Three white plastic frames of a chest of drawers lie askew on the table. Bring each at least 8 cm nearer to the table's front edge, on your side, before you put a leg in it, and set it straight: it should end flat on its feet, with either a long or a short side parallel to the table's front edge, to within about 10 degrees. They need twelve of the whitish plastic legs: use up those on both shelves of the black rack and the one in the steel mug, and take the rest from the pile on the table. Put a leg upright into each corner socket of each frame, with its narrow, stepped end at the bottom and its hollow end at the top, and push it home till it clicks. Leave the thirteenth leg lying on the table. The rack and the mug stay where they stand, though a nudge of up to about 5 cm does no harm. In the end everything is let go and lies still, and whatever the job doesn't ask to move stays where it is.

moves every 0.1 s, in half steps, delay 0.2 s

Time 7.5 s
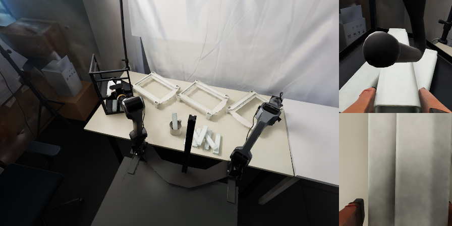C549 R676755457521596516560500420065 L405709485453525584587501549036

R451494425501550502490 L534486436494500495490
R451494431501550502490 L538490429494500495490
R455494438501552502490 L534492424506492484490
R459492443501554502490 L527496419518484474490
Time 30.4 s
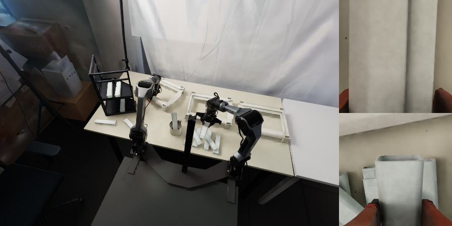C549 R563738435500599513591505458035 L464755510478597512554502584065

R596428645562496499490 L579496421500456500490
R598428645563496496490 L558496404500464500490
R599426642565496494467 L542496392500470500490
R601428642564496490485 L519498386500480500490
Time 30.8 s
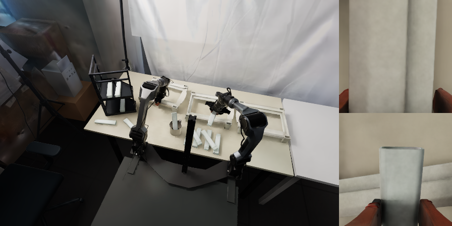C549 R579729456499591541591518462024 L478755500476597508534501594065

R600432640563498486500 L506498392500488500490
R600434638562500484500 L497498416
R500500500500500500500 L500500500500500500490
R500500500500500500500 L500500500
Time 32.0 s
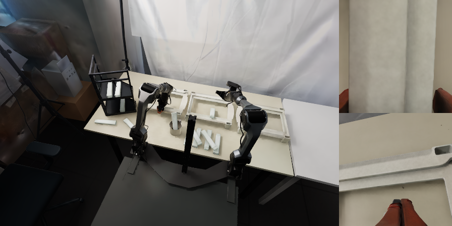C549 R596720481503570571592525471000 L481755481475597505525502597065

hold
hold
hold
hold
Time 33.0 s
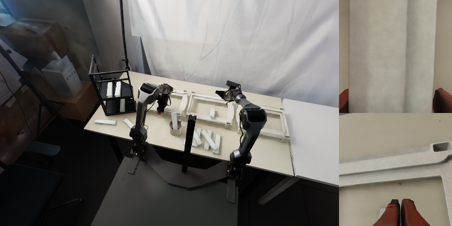C549 R595722481503576565594520472006 L481755478475597505523501597065

R429570441427490484536 L499502498500500500524
R438562443435492483516 L500500500500500500506
R455544453452496487505 L504488499
R471528463466498489500 L506472500
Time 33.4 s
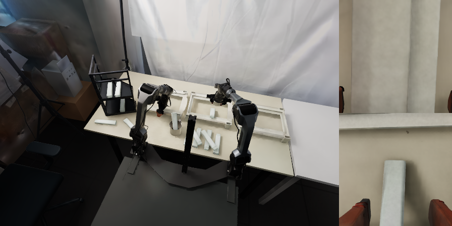C549 R583732474507594532597502475055 L481755476474597504522502598091

R487512475481500493500 L514442498
R494504485489502497500 L522418496500502500500
R497500488493502498500 L536404479507518494500
R497500490 L546402464514534490500
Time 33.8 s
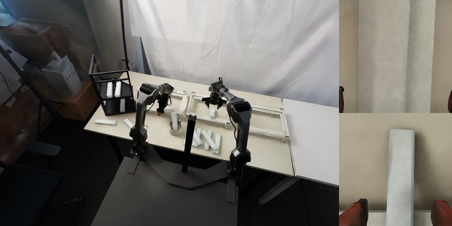C549 R578737470511598517597493478058 L481752476474596505522501598092

R497500488 L556406440518554489490
R497500490 L559414423517566493490
R498500492 L558426411516576498476
R498500494 L555432409517580501481
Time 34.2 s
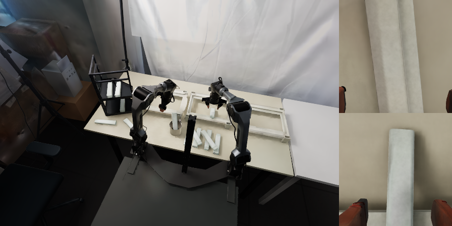C549 R578737470511598515597492477058 L490734470482597518540490591086

L549446409516582506479
L545458412515582508487
L536480417512580513493
L532496422510580520500
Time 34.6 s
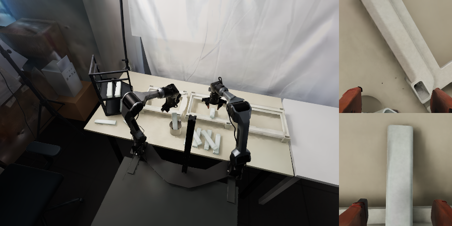C549 R578737469512598514597492477058 L501723455496595532575482563057

L524508437508570521500
L519512449506560521500
L511510468504542515500
L507506479503530512500
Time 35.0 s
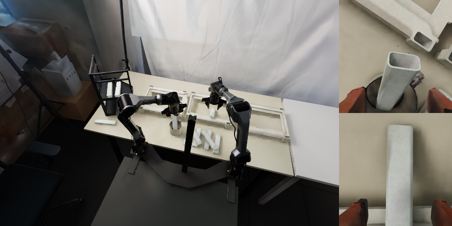C549 R578737469512598514597492477058 L507722442503593537596487526054

L502502493504516507500
L500500500504508505500
L499498502
hold
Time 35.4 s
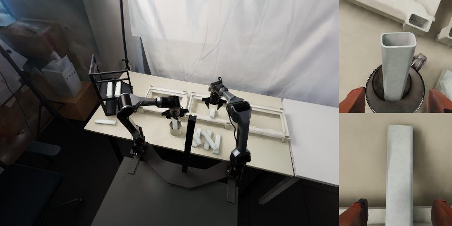C549 R578737469512598514597492477058 L508724438503593537599492511054

hold
L499498504
hold
hold
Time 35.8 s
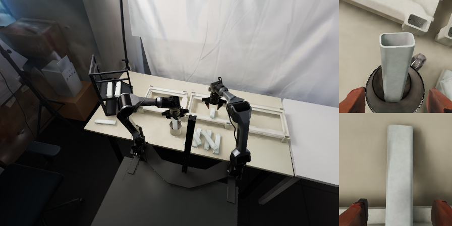C549 R578737469512598514597492477058 L508724438503593538599492510054

hold
hold
R501512502502500499500 L502514506497496503500
R503524503 L505528509495492506500
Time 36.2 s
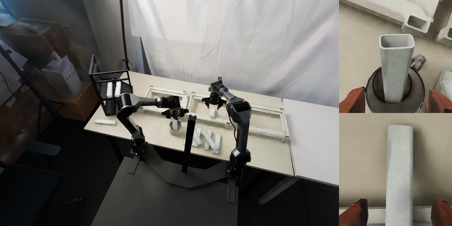C549 R578737469512598514597492477058 L508724438503592538599493510054

R504548505504502499500 L506550515492488509500
R503566512508502498500 L510566520492484509500
R504572513506502498500 L509570523493488504500
R504568515 L506570521496492501500
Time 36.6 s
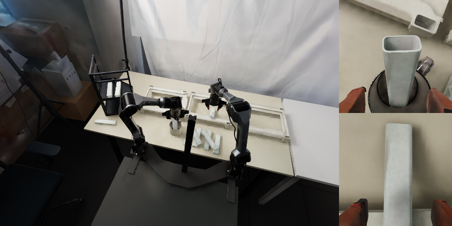C549 R579741469513598515597491476058 L507728439497593536599499512054

R504552513 L501558518
R503540510 L501548516
R502524506502500501460 L501530510499496498460
R502514506502500501460 L502518506499496498460
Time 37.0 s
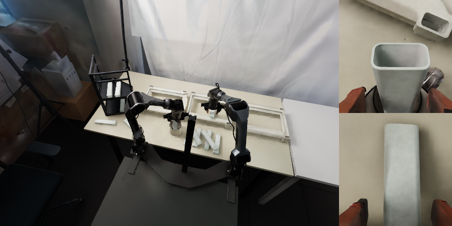C549 R579751470514598516597490476058 L508738442493594534599501516054

R501506504502500501460 L501510502499496498461
R503506503502502501466 L499508502499498498466
R502506501501502502467 L499508502499496498466
R502506501500502500467 L499508502499498498466
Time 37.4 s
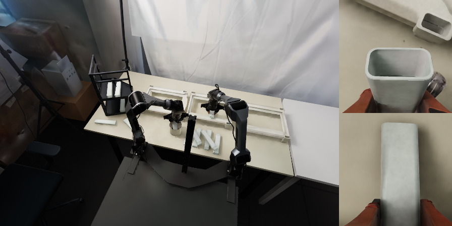C549 R579752471514598517597491476034 L508740443494594534599501516035

R504490499 L496494501501498496490
R504474499 L496480501503498495490
R512448492502502499490 L489448505507498488490
R521422488504504499490 L485416513513498482490
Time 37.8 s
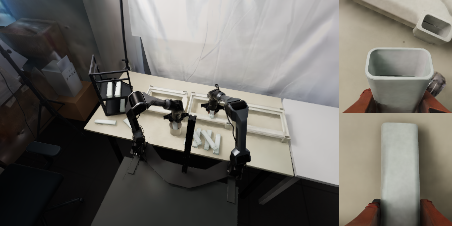C549 R579752471513598517597491476034 L508740444495594534599500517035

R557416465514514498490 L478396517516500477490
R589426439520524496490 L474390518519500478490
R617450416526530495490 L479390521519502478490
R630468411531534493490 L484392525519502480490
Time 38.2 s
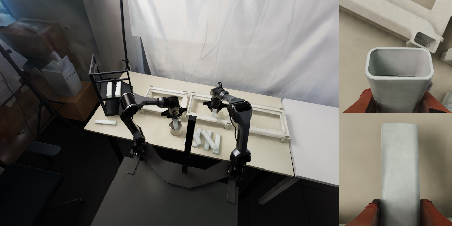C549 R584743467515597519595491471034 L506729445504591540598488518035

R633480406538532493490 L509406554516504489490
R631486406541532492490 L529418579514504498490
R628490403543530492490 L555438611510508507490
R628492401545530489490 L569456626508510512490
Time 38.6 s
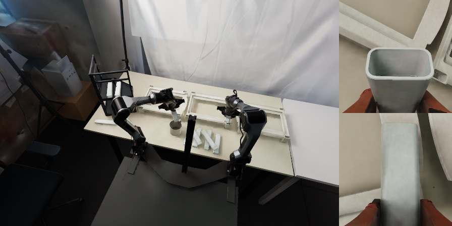C549 R606740450524593529588493452034 L505713452512587548596478516035

R624494396542530486490 L577472636504514513490
R619496393539530485490 L580480635503516512490
R612498391531530485490 L580484635504518507490
R605502389525532485490 L582486633506520505490
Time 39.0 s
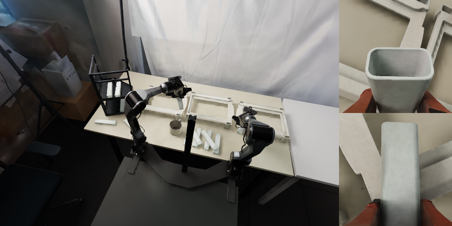C549 R628740430536583543576500435034 L516707474509585552598484511035

R597512387511528488490 L582486633509522502490
R590524385502528493490 L582486633510522499490
R578538388490518503490 L582490633515524494490
R569552391482508509490 L582494633518526491490
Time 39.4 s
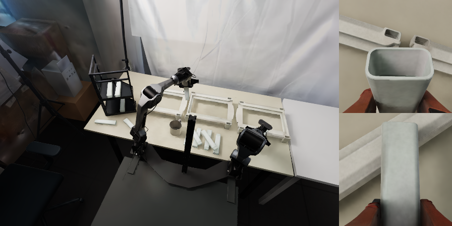C549 R645743410550576542561504421034 L530707497511584554599487500035

R547554418483500513490 L574506618522526490490
R534548444489496512490 L571514609524526489490
R524530476497496503490 L552530572519520488490
R519516494 L535540542514514490490
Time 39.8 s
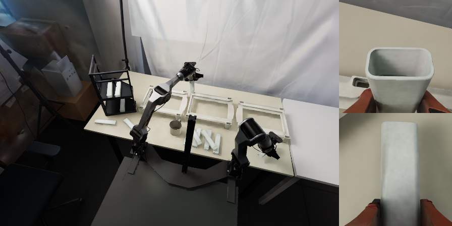C549 R655752393548582532555500417034 L541711519520579558598485487035

R515510502 L521532517508508491490
R511512501 L517522508504504493490
R506514500 L511504503505502494490
R504514501 L509492502505500494490
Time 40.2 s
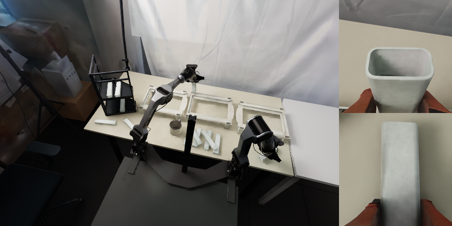C549 R657756391546583532557500418034 L546720526526575561596484479035

R504514501 L507484502505500494490
R504514501 L506482500
R504512501 L506482498
R504508501 L506484498
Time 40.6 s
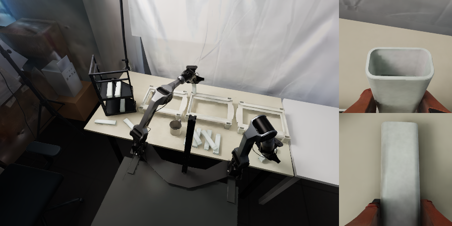C549 R657759391546583532557500418034 L546722527526575561596484479035

R504506499 L506484498
R501504498 L506484498
R499504498 L504486499
R499504498 L502488499
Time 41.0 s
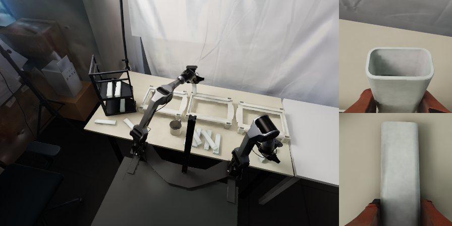C549 R657760391547582533557500418034 L546722527527574561596483479035

R499504498 L502492499
R499504498 L502496499
R498504499
R497504497
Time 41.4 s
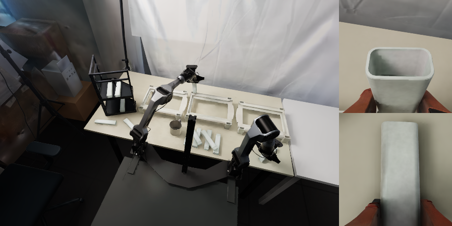C549 R658760391547582533557500418034 L546720527527573562596483478035

R497502497
R498502499
R498502499
hold
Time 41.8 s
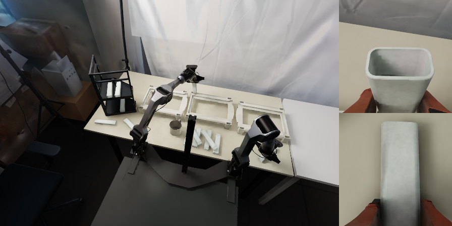C549 R658760391547582533557500418034 L546720527527573562596482478035

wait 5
R499502498498500501523 L499514498
R499502498498500501523 L498530494502500499490
R500500500500500500519 L496538493501500502490
R506494507 L494538493497500505490
R509486508 L495530504495500506490
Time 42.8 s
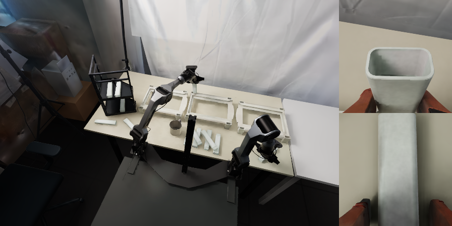C549 R656761390546584531556500417054 L546722526528572563596481478035

R507482509 L493530510495500506490
R508474506 L485530519495500506490
R509466504 L479530521493500506490
R511462503 L471532521493500506490
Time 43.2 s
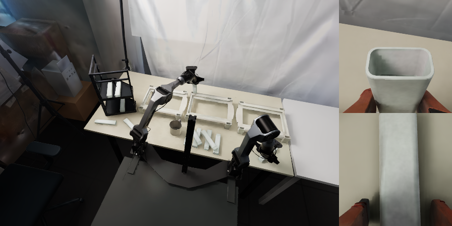C549 R656761390545584531556501417055 L547722527529571564596481478035

R511462503 L466532518493500506490
R516458506498506492500 L466530512495500506490
R523454508497514490500 L469530509495500506490
R532454511493522491500 L480524502500500506490
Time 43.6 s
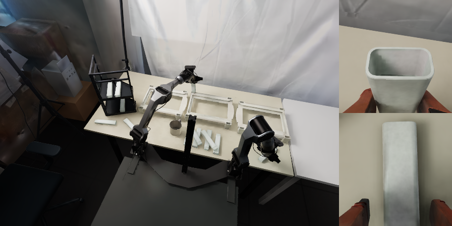C549 R656757391545583532556501417055 L544724530529572563596482478035

R539458512490526493500 L482522495502498508490
R541464505484524494500 L491522484510496512490
R528472504483516505500 L494522485508496512490
R523478506477514515500 L502522479513498515490
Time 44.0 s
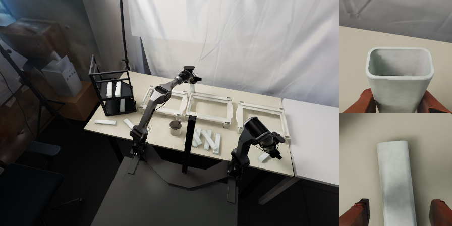C549 R660752392551583522547495412055 L542724530528571565596482478035

R513484511471506535505 L510524470517498516490
R512484511466502549500 L517524464521496517490
R505482511468490563500 L521530463522496519490
R498484513474482570500 L522536462520496517490
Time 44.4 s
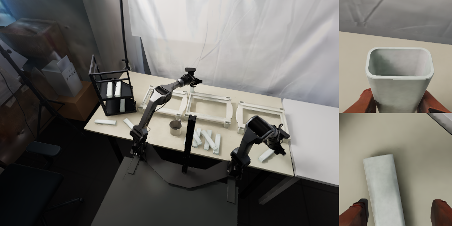C549 R664749393543590506540486409058 L543724528523565572597491478035

R493484510485478565500 L510564468507496517490
R491486507494480558500 L494594471492494515490
R493488504498484542500 L478612475482492516490
R497490503500488529500 L471630473476492517490
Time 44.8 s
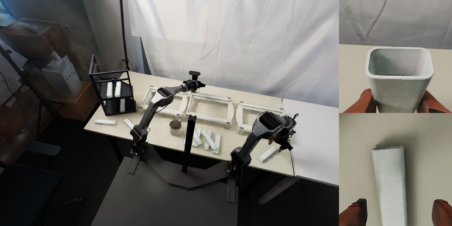C549 R664747395509599494551491415060 L547724524519556581597500477035

R499492502500494515500 L472620477476492517490
R502492501502498506500 L474616476478494517490
R504492501 L474616476478494517490
R504494501 L474616476478494517490
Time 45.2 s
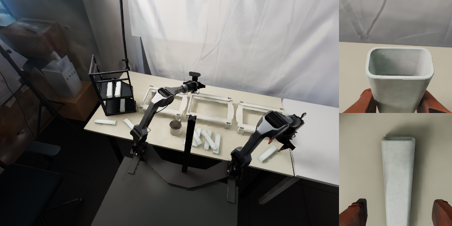C549 R664746396493600493557498418060 L547725523518556581597500478035

R504494501 L472616477478492517490
R504494501 L472616477478492517490
R504496501 L474616476478494517490
L474616476478494517490
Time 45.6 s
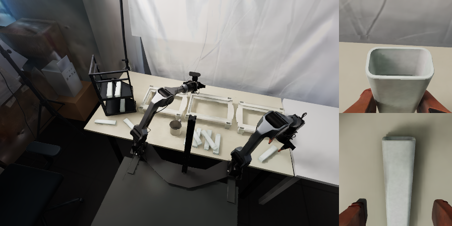C549 R664746396493600494557499418060 L547725523518556581597500478035

L474616476478494517490
L472616477478492517490
L474616476478492517490
R498512501 L477600479482494516490
R498524501 L482582482485496513490
R496550501500498500500 L490548488491498507490
R495572504 L496514495499500502490
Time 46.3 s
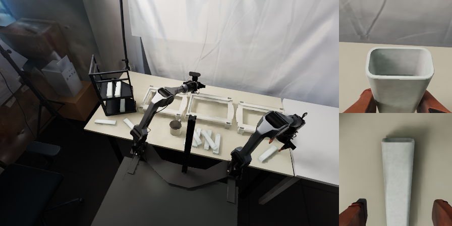C549 R664745396493600494557499418060 L547725523518556581597500478035

R495576504 L499506496499500502490
R496570501 L501498498501500502490
R498556501 L501500498501500502525
R499544502 L499502498501500502525
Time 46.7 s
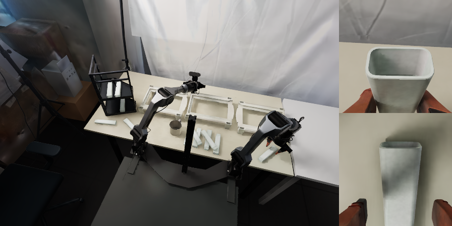C549 R663755396491599494558500418060 L547725523518556581597500478035

R499526502499500498460 L499500498501500502521
R496514501500500500460
R496508501500500500460
R496508501500498500466
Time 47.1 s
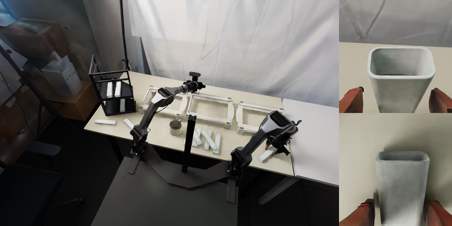C549 R663761396492599494558500418040 L547725523519556581597500477058

R496506501500500500466
R496506501499500498466
R498506501 L494494487
R498506499 L491486476
R498506499 L482474451498498501500
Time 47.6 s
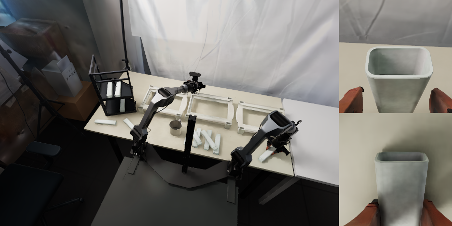C549 R663761396492600494558500418034 L548725523519556581597500477058

R498506499 L474468432
R498506499 L441478419485490498500
R498506499 L413492415474484497500
R498492499 L378518416461476495500
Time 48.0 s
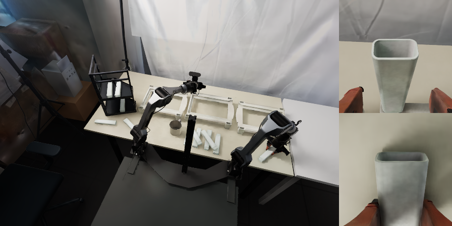C549 R663761396492600494558500418034 L546719515520556581597499476058

R498480499 L358536418452472493500
R496448507502500499490 L342550422448468492500
R496420516505498496490 L341554423448468492500
R491396555515494487490 L342556422450468492500
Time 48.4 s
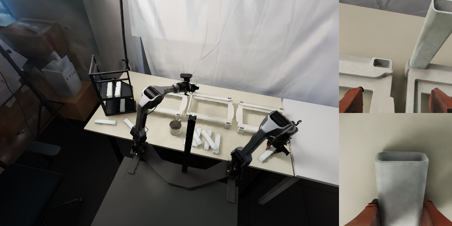C549 R663761396492600494558500418034 L531718502516567573599493486058

R486386589524492481490 L346554421452468491500
R479392623534486474490 L348554419455466490500
R476400640538484472490 L347554417455466490500
R474410649541480469490 L349554414460464491500
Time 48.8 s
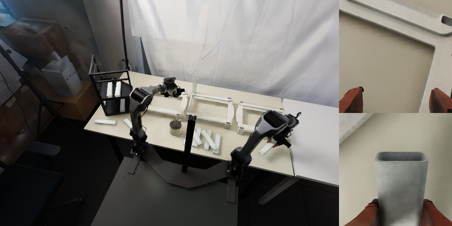C549 R662747404499600502561502421034 L502724488506585553599486510058

R476414655544478466490 L350554412462464490500
R477416659546476464490 L353552409464464492500
R477416659548474463490 L355550408467464493500
R477416659549472461490 L358550410469464494500
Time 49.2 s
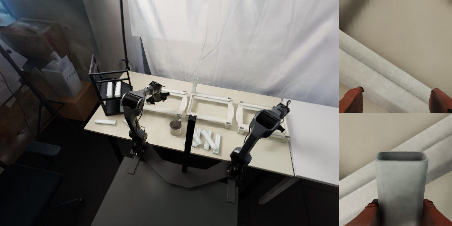C549 R656735427512597522571507430034 L476731475502593536593485533058

R475416659549470461490 L358550410470464496500
R472416658550470458490 L359548416468464497500
R472416658550468457490 L362548419467466495500
R470422656549468455490 L379544435467472495500
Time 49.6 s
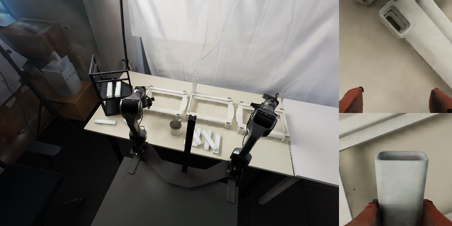C549 R651726452524585548583508445034 L451737462497598521583491555058

R469426653547468453490 L397544444466480491500
R466428651549470453490 L429534462474488491500
R465430647550470450490 L452522476483494492500
R469448630547472455490 L475514486488498495500
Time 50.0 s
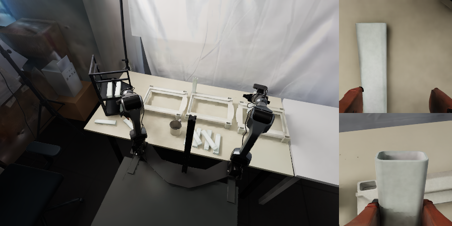C549 R646717477530564571592500461034 L431743452497600506573498569058

R470462613544476458490 L491510490493500496500
R478492575533484472490 L498508492494500495500
R487516548524490481490 L500508494495500497500
R495520524514496490490 L503508495495500497500
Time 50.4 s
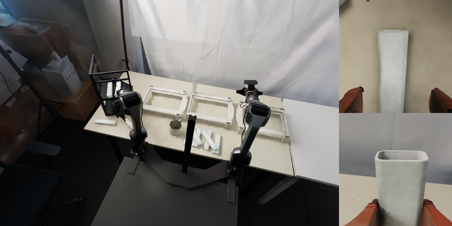C549 R640715497529540587596486474034 L426744451498600502572500570058

R497520511509498493490 L503508495495498497500
R498504507505498496490 L501506496
R499490504505498496490 L501504496
R499482504505498496490
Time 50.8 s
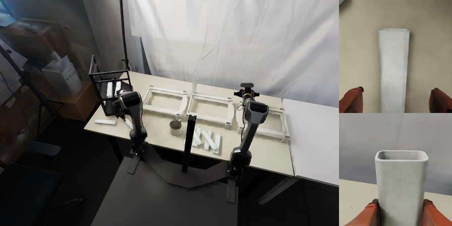C549 R640721500529533590595483476034 L426745450499600500572500569058

R497480505505498496490
R495482506505498496490
R495482506505498496490
R497484505
